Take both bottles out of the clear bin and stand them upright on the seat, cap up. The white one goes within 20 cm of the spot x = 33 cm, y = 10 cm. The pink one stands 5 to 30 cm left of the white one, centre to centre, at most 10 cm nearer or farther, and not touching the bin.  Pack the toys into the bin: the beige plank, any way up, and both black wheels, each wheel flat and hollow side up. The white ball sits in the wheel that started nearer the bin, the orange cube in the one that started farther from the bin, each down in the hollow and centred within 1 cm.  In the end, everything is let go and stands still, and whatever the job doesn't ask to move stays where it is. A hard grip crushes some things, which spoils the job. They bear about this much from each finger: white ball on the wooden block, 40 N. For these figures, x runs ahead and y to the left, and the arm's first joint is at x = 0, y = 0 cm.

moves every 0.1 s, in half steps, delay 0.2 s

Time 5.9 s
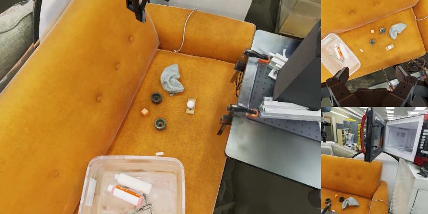C564 R493613359500600499559501581085

R492686354502470498500
R510700339502468498500
R514664369502474498500
R530670363500472500500
R541660371500474500500
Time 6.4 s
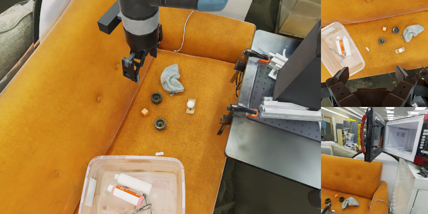C564 R491637339500600500547500588085

R546648383500476500500
R543620405500482498500
R535582435500488498500
R525550462500492498500
R517528479
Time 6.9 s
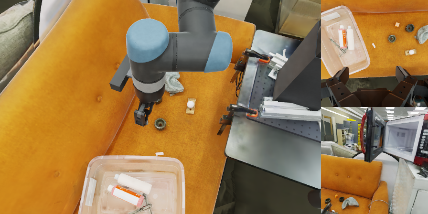C564 R495659322499600500536500593085

R513516490
R511510494
R510508497
R510506497
R506504499
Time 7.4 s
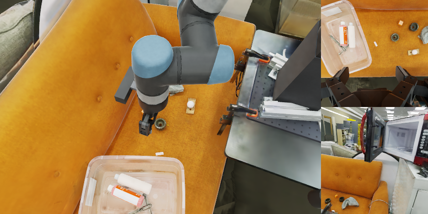C564 R497661320499600500534500594085

R504502499
hold
hold
hold
hold
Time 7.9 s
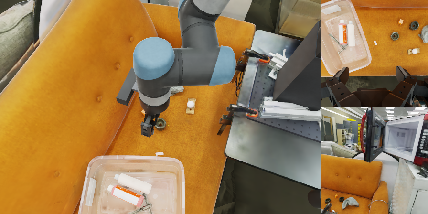C564 R498662320500600500534500594085

R491506505
R472528518502504500500
R443562538502510500500
R412606567502516502500
R386654596502522502500
R370700625502526502500
R396668607502522502500
R400700625502524502500
